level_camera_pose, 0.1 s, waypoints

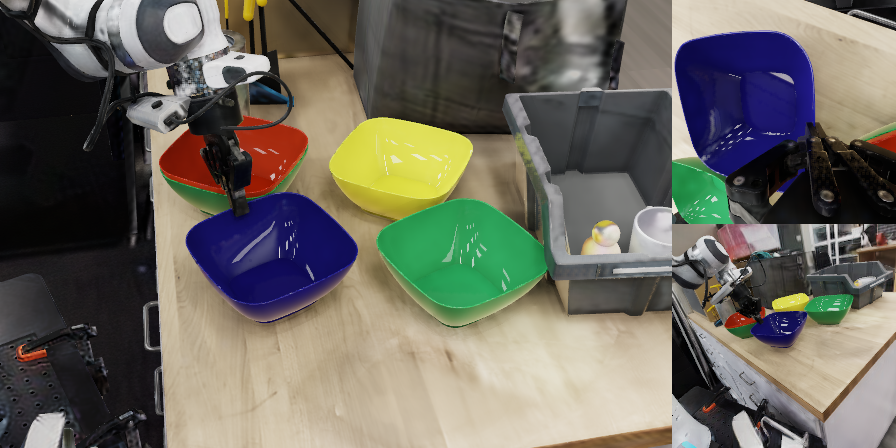R -138 759 1019, 22 93 -30, -49 37 79, 3. Camera 856, 0 61 79, 100 0 0
R466690505522593470451537579003

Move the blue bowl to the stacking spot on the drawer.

R463689504519593469452536580000
